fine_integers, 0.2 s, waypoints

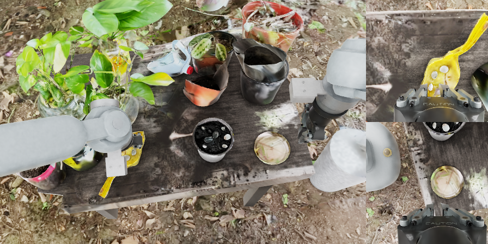R 448 -256 187, 0 0 -100, 99 -11 0, 14. L 479 205 78, 27 3 -96, -12 99 0, 24. Camera 144 27 882, 46 3 -89, 0 -100 -3
44835,-25571,18686,23363,20992,55,1411,47908,20542,7815,-1668,28619,213,2426

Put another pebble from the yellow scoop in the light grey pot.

44840,-25577,18677,23349,21013,53,1407,47800,20843,6931,-1414,28624,174,2458
